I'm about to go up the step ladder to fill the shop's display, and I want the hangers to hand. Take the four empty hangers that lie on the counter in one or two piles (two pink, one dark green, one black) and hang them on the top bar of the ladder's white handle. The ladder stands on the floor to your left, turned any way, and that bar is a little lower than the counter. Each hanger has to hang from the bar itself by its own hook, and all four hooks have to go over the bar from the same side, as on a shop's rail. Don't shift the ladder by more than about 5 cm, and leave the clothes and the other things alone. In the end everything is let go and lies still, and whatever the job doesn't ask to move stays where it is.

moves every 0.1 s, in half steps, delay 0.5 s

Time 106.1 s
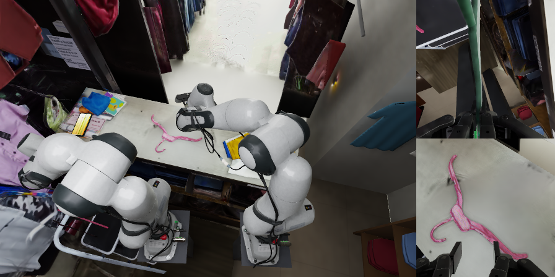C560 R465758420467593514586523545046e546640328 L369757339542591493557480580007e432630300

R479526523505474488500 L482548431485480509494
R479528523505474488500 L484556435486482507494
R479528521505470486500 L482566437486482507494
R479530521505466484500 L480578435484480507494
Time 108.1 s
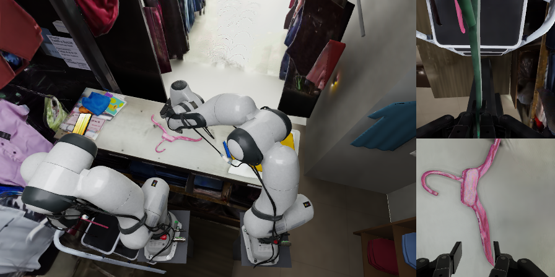C560 R460768417493600501535502594046e538649338 L360806313526596493529499596007e401641305

R485520523504490496500 L467602514505500516494
R487518523504492496500 L461604514507500518494
R489518521504494496500 L465586512505500514494
R489518521504496498500 L463590512507500514494
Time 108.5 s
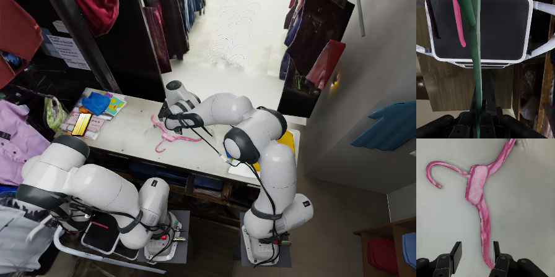C560 R459770417498600498522502597046e536651341 L356819313516599495529500596007e390649309

R489518521504496498500 L457592516507500516494
R487518519 L465574514507502512494
R489514513 L467576514505502512494
R491508510 L467572514505502512494
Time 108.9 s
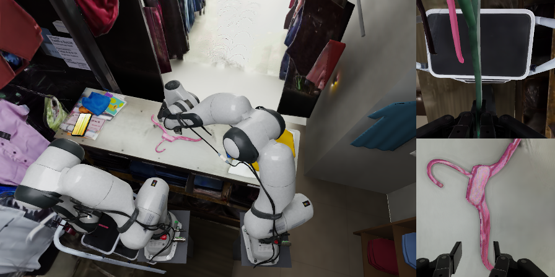C560 R459770417499600498519502598046e536652341 L352830315507600497529501596007e382658311

R496500504 L467570514505500512494
R500496502 L477558513506500508494
R502494498 L481554511506500508494
R504494496 L483548511506502506494
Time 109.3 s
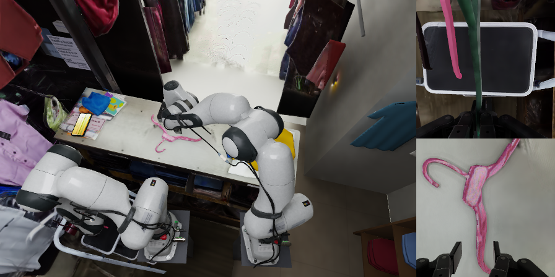C560 R458772419500600499517501599046e535654343 L346840316497600500529501596007e373670312

R504496496 L485546511504502506494
R504496496 L489544511504502506494
R504496496 L491542512504502504494
R504496496 L495538510
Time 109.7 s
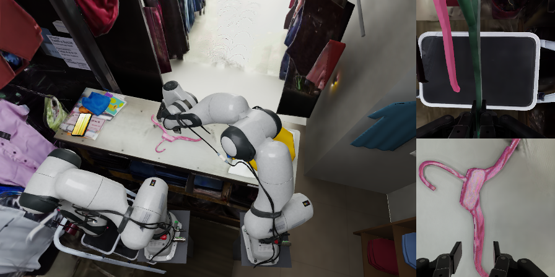C560 R457773420500600499516501599046e534655344 L342846317491600502529501596007e369678312

R504496496 L495538510504502504494
R504496496 L493536510504502504494
R504496496 L495536510
R504496496 L500532508
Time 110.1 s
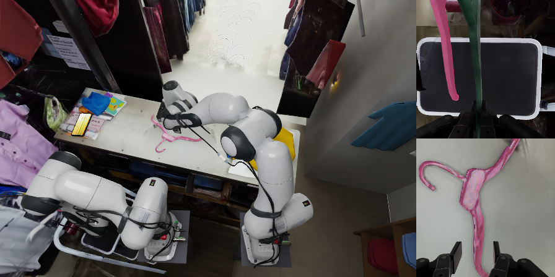C560 R457773420500600499516501599046e534655344 L339850318487599503529501596007e367683312

R504498494 L502528508
R504500494 L504524508
R502500496 L506522506
L506522506
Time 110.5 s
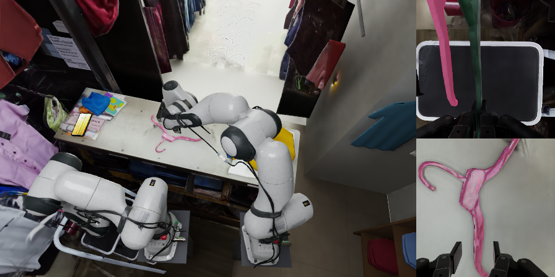C560 R457773421500600500517500599046e534655344 L337852318484599503529501596007e366686312

L506520506
L504516504
L500508502
hold
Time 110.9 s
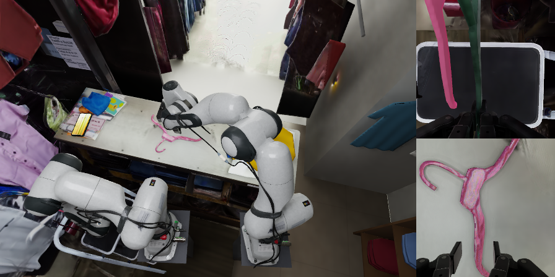C560 R457772420500600500517500599046e534655344 L337853319484599504529501596007e366687312

L498496502
L500494502
L502494500
L502494500
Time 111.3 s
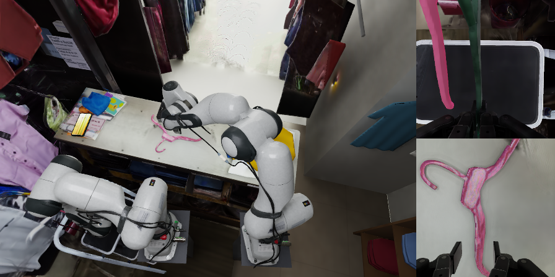C560 R457772420500600500517500599046e534655343 L338856319484599504529500596007e365690311

L502494500
L502494500
L502494500
L502494500
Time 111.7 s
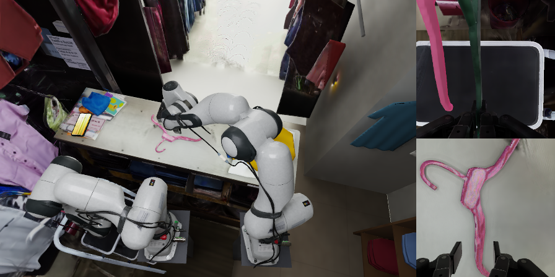C560 R457772420500600500517500599046e534655343 L337856319484599505530500596007e365691311

L502494500
L498496500
L496496502
L486498503
L478500507
L467504510
L459508514
L457512516
L457514516
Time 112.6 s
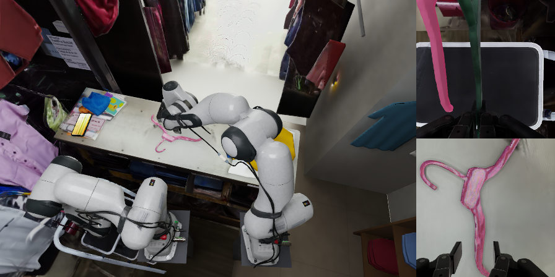C560 R457772420500600500517500599046e534655343 L337856320484599505530500596007e365690311

L465520514
L471526512
R500510500 L479534511
R500518500 L481542509
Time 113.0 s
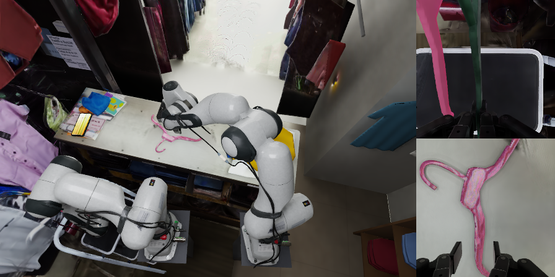C560 R457772420500600500517500599046e534655343 L332855321483598505530500596007e365690311

R500532498 L481548509
R498546498 L481552509
R498558498 L483552509
R498562500 L483552509500500502494
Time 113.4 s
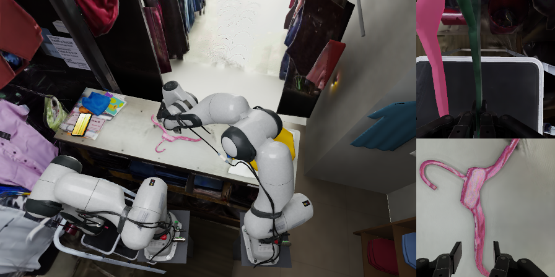C560 R457772420500600500517500599046e534655343 L327856322484599506530499596007e365690311

R496562500 L483548509500500504494
R496558500500502498500 L481544509502500508494
R494550500 L479538511501500510494
R494544502 L477534511503500514494
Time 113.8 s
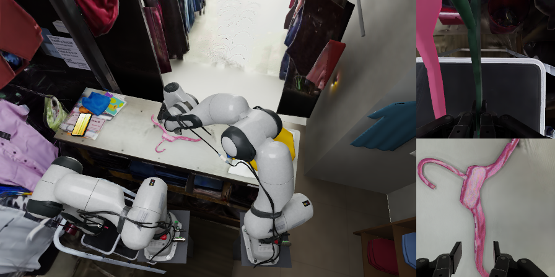C560 R458775419499600500517500598046e534655344 L326859322484599506529499596007e364693311

R492540502 L475532513503500514494
R492538504 L475532513503500514494
R494530504 L479530511503500510494
R494526506 L481528511503498510494
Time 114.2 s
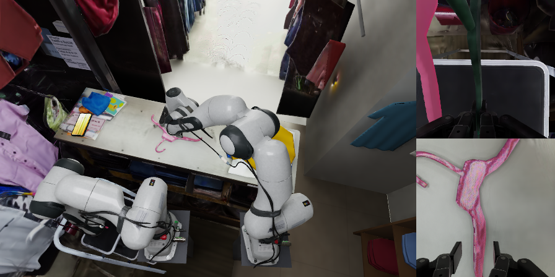C560 R458783419499600499518501598046e533658346 L325862323483598506529499596007e363697311

R494524506 L481526511503498510494
R494522506 L481524509503498510494
R492524506 L481526511505498510494
R492526506 L479526511505498512494
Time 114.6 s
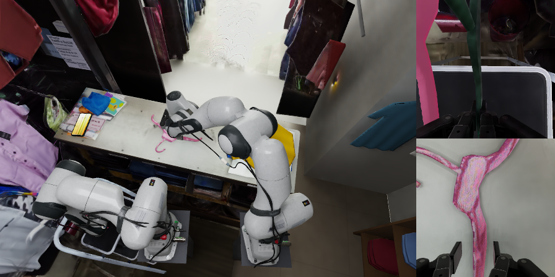C560 R458789419499600499518501598046e532661348 L323864323477597507530500595007e363701311

R492526506 L481526509505498510494
R492522506 L483524509504498508494
R492518506 L488522507504498506494
R492512508 L490520505
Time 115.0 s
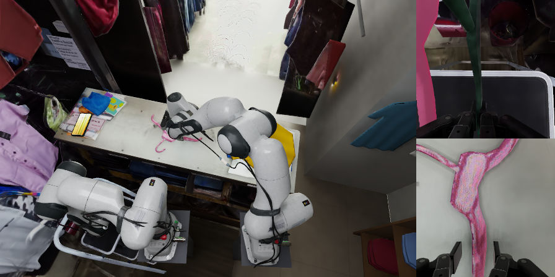C560 R458791419499600499518501598046e532662349 L321865324474596508530500595007e363703311

R492510508 L492518506
R492508508 L492518506
R492508508 L494516504
R492508506 L496512502
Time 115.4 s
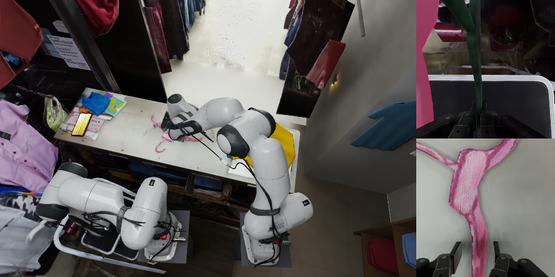C560 R458793418499600499518501598046e531663349 L320866325470595509530500595007e362706311

R492508506 L498508500
R496506504
hold
L504496500
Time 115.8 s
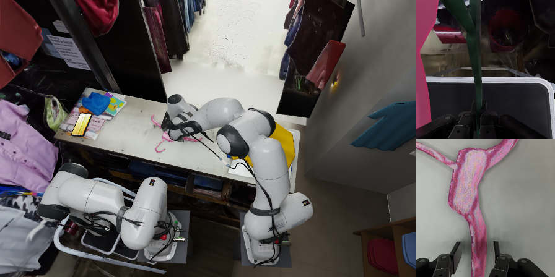C560 R458794419500600499518501598046e531663350 L319867325469594510530500595007e362708311

R502496500 L504496500
R502496498 L504496500
R502496496 L504496498
R502498496 L504496498
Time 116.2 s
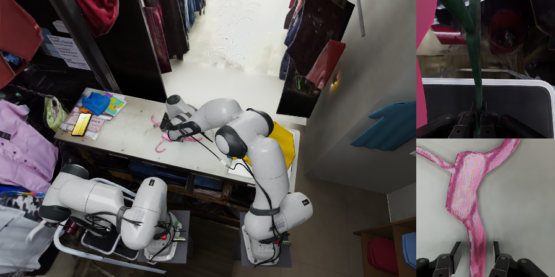C560 R457795419500600500518500598046e530664350 L318869325468594510529500596007e362710311

R502498496 L504496498
R502498496 L504496498
R502498496 L504496498
R502498496 L504496498
R502498496 L504496498
R502496498 L502496498
R502496498 L502496498
L500496500
L500496500
R500498498 L500500500
R500500498 L500506500
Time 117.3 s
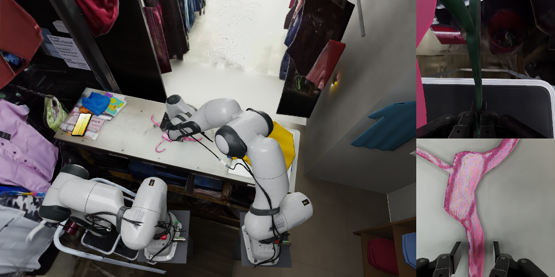C560 R457795419500600500518500598046e530665350 L318869325468594510529500596007e362710311

R500500498500500500460 L500508500500500500524
R500500498500500500460 L500508500500500500524
R500500498500500500460 L500508500500500500524
R502502496500500500472 L500508500500500500511
R502502496500500500475 L500508500
R502502496500500500475 L500508500
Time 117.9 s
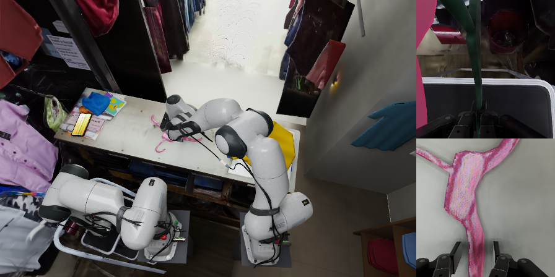C560 R457795419500600500518500598045e530665350 L318869325468594510529500596007e362710311

R502502496500500500475 L500508500
R502502496 L500508500
R502502496 L500508500
R502502496 L500508500
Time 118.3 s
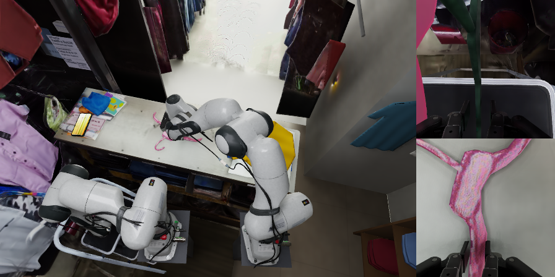C560 R457795420500600500518500598024e530665350 L318869325468594510529500596031e362710311

L498506500
R502496496 L496504500
R502492496 L494502502
R502472496 L496490500
R500452498 L502476498
R500424498 L512452495
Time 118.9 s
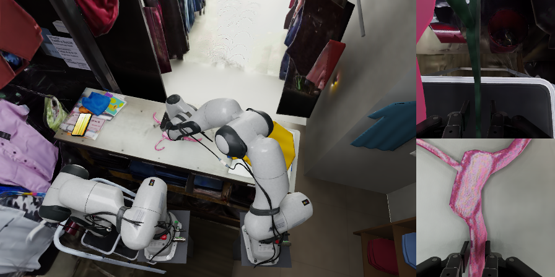C560 R457795420500600500518500598024e530664350 L319870325468594510529499596031e362710311

R500402498 L523428491
R500406496 L531402490
R500420494 L535384488
R500446492496502504490 L533392490
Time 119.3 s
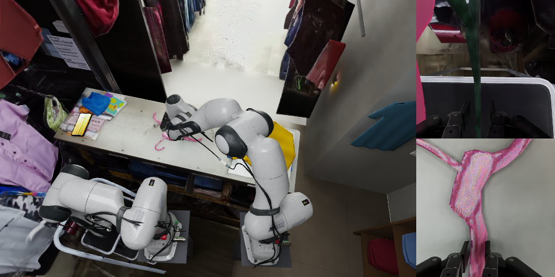C560 R457794420500600500518500598024e530664350 L319870325468594510529500596031e362710311

R500472492494500506490 L533386490498500494500
R500488492494500506490 L533384492498500494500
R498496492494500506490 L533382492498500494500
R496494494494500506490 L533408492498500494500
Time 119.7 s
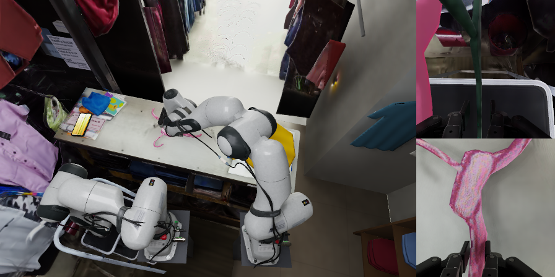C560 R457783420502600502518498598024e531659346 L319864325466593511529500596031e362706311

R494492494496500506490 L533406492498500492500
R492490496496500506490 L533402492498500492500
R494492498496498506490 L531392492498500492500
R498492500 L531410492498500492500
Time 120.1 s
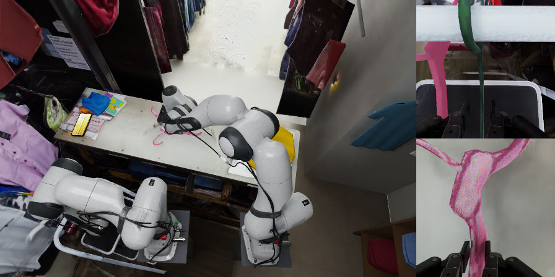C560 R458778420503600502518498598024e533657344 L320850325465593511529500596031e364693310

R500494502 L533406492498500492500
L533408492498500494500
L530412494498500494500
L530418494498498494500
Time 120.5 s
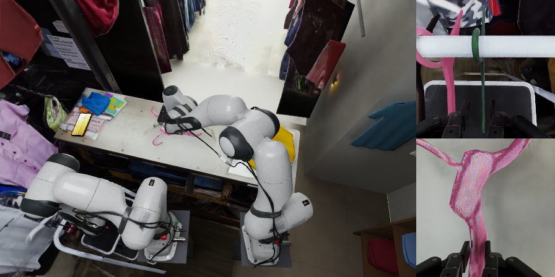C560 R458778419501600500519499598024e533656345 L320839324465593511530500596031e367681309

L530428494498498494500
L528438494498498494500
L528448496
L526456495
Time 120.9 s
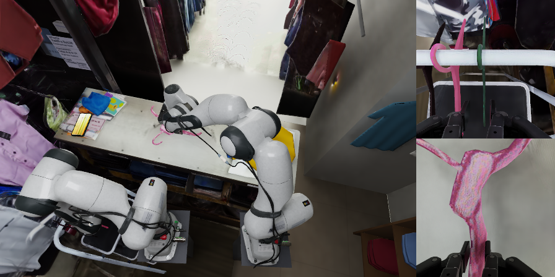C560 R458777420500600500518501598024e534656345 L321828324466593511530500595031e373670308

L526460495
L524462497
L524462497
L522462497
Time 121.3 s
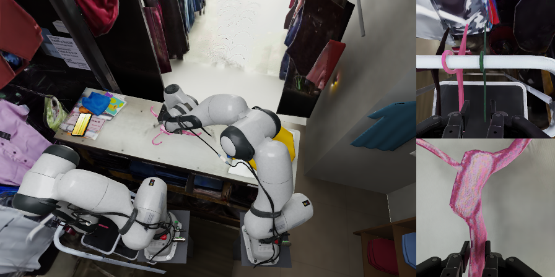C560 R457777419499600499518501598024e534656345 L322819324466593510530500596031e378662307

L522468497
L522474497
L522478497
L522482497
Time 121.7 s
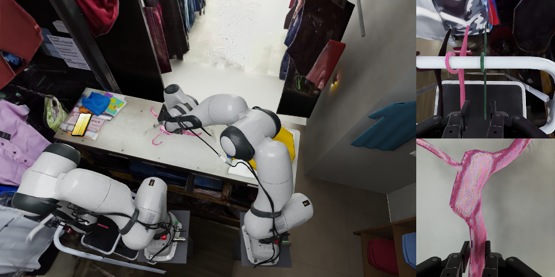C560 R458777419500600499518501598024e534656345 L322816324466594510530500596031e380659307

L518484499
L512486501
L506492500
hold
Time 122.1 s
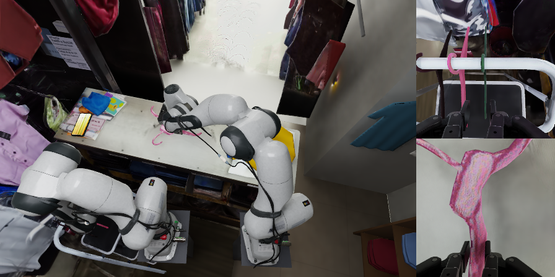C560 R458777419500600499518501598024e534656345 L322814323467594510530500596031e382657307

hold
L496504500
L496506500
L496506500
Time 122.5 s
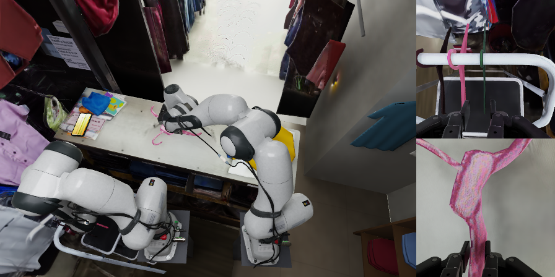C560 R458777419500600499518501598024e534656345 L325812323468594510530500596031e384654306

L496506502
L496506502
L496506502
L496506502
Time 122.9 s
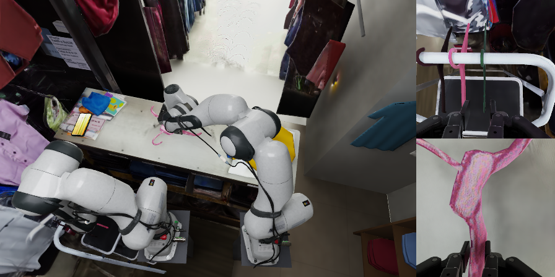C560 R458777419500600499518501598024e534656345 L325811323468594510529500596031e385653306

L496504500
L496504500
L496504500
L496504500
L494504500
L496502500
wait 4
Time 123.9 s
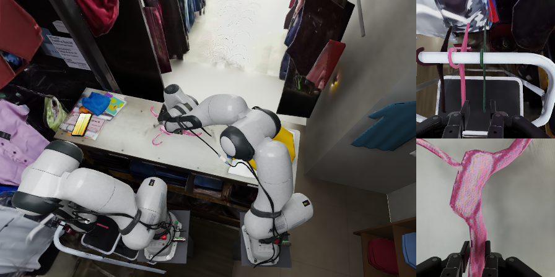C560 R458777419500600499518501598024e534656345 L325811323468594509529500596031e385654306

R498494492500504502490 L502492506500498498540
R499486482500506502490 L505488514500494496540
R502468458498514506490 L514474533501488488540
R506452436495522510490 L525460549501482482539
R512450435497522510490 L523454549503482482527
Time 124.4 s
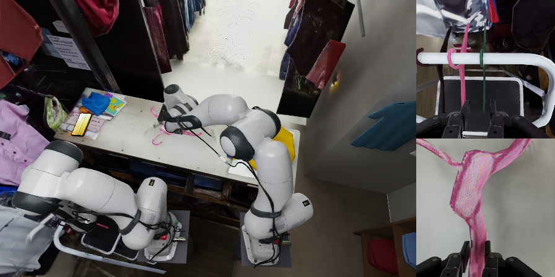C560 R458777419500600499518501598024e534656345 L325812323468594510529500596031e385654307

R516442425497524512490 L527440556501476482514
R521442417497526516490 L531436554501472478500
R523444413495528518490 L535434554499470478500
R527446409493530520490 L539430562499468476500
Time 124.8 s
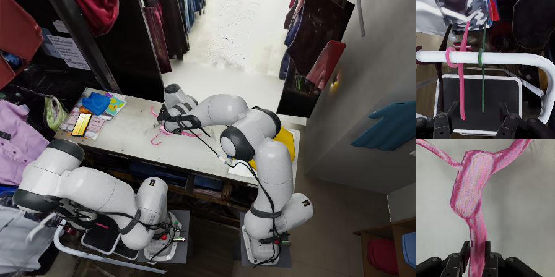C560 R456776417498600497521503598024e534655343 L326812325471595508526500596064e386653309

R529448407491532520490 L542430564499466476500
R531454418493528518490 L541438556499468478500
R530460422491526520490 L543440555499468478500
R530464424491524522490 L545440551497466476500
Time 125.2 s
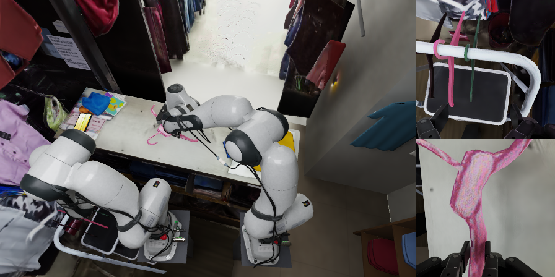C560 R456769407490599494530509595024e537648336 L329807334480598506516497599085e394648315

R530470434493522520490 L542444542495468478500
R534474438493520520490 L542442542493468478500
R532476436491520522490 L544440543491468479500
R531478442491518520490 L542444536489470481500
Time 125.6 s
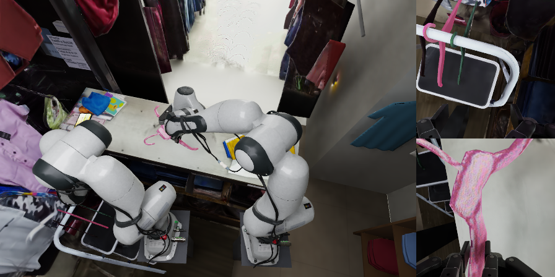C560 R456762397479597489541519589024e542641328 L334799344489599503503497600085e405643320

R533482444491518520490 L544442535487470481500
R533484442487518519490 L546442535485468481500
R531486444487514519490 L540446528485470483500
R533486444485514519490 L544444531483470483500
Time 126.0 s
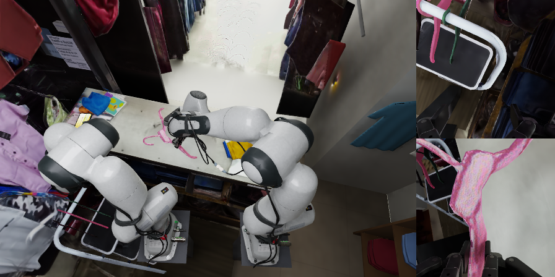C560 R457757385464592484549534580024e546635317 L341792356502600503486498599085e411640320

R533488446485514521490 L548444531483468483500
R531488450485514519490 L546448529483470485500
R533490454485512517490 L550446531483468485500
R531492456487510517490 L554444533481466483500
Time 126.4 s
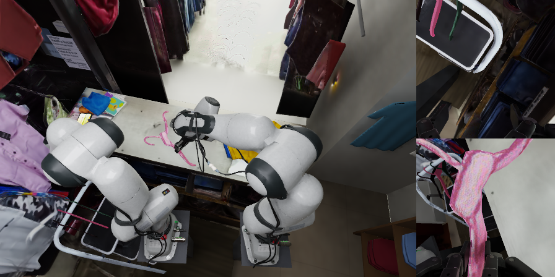C560 R459755377450584480551547572024e548632309 L349785365513599501471503596085e415638320

R528492462489510515490 L552448531483468485500
R528494470491508512490 L556446533483466485500
R525496475494506508490 L560448533481464485500
R523496481496504506490 L556450529483466485500
